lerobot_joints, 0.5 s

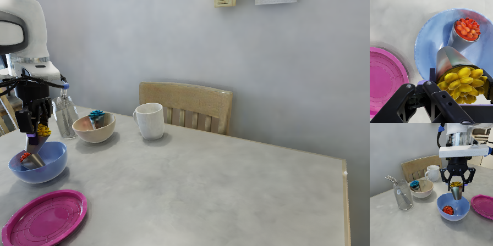R joints 23 26 -10 -108 15 125 57, 566 180 136, -17 11 -98, 81 58 -7, 56. Camera 283 -465 431, 76 46 -45, 49 -87 -8
{"j1.pos": 23.5, "j2.pos": 25.8, "j3.pos": -9.6, "j4.pos": -108.3, "j5.pos": 14.8, "j6.pos": 124.9, "j7.pos": 57.5, "grip.pos": 63}

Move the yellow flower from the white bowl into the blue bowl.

{"j1.pos": 22.9, "j2.pos": 23.6, "j3.pos": -9.3, "j4.pos": -110.2, "j5.pos": 15.5, "j6.pos": 124.5, "j7.pos": 55.0, "grip.pos": 17}
